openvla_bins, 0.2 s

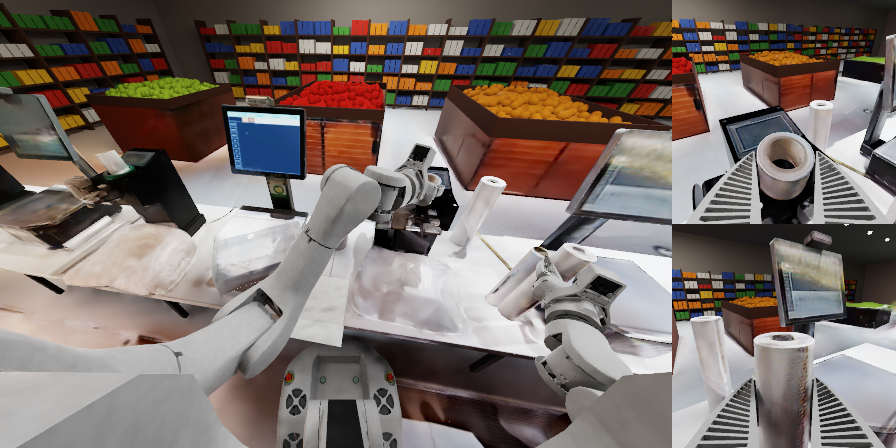R 594 115 536, 67 -30 68, 73 46 -51, 62. L 277 -118 612, 61 -19 77, 76 43 -49, 63. Base. Camera 775, 1 -75 -66

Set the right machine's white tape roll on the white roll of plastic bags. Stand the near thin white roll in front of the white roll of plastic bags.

128 128 128 128 128 128 46 126 126 130 129 127 128 47 128 128 128
